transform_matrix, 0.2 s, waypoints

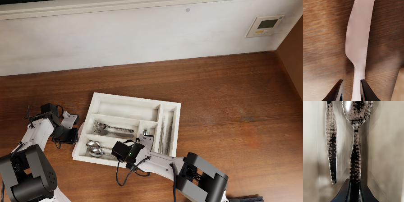R 232 1 20, 23 -17 -96, -24 -96 11, 10. L 348 326 24, 2 -12 -99, -19 -98 11, 19. Camera 59 -16 917, 45 -3 -89, -10 -99 -2
right matrix: 0.942 -0.244 0.229 0.232 -0.209 -0.963 -0.167 0.001 0.261 0.109 -0.959 0.020; gripper: 0.010
left matrix: 0.982 -0.190 0.018 0.348 -0.186 -0.975 -0.119 0.326 0.040 0.114 -0.993 0.024; gripper: 0.019

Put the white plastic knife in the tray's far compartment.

right matrix: 0.941 -0.248 0.232 0.232 -0.214 -0.963 -0.162 0.000 0.264 0.102 -0.959 0.019; gripper: 0.006
left matrix: 0.981 -0.190 -0.042 0.337 -0.194 -0.972 -0.133 0.320 -0.016 0.139 -0.990 0.007; gripper: 0.013
